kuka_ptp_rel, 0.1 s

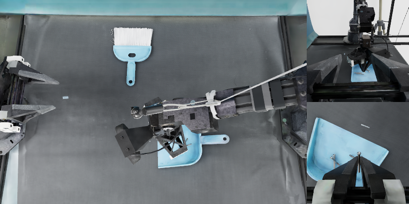R joints 5 23 5 2 61 -25, -37 -31 63, 0 1 -100, 88 47 0, 2. L joints 1 -63 75 6 -12 -7, -1 206 287, 0 -100 2, -100 0 1, 48. Camera -171 -11 815, 28 1 -96, 1 -100 -1

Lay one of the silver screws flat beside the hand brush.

R: PTP_REL {A1 -2.53, A2 3.43, A3 -6.04, A4 -0.10, A5 2.65, A6 3.19}
R: GRIP(0.0)
L: GRIP(48.3)
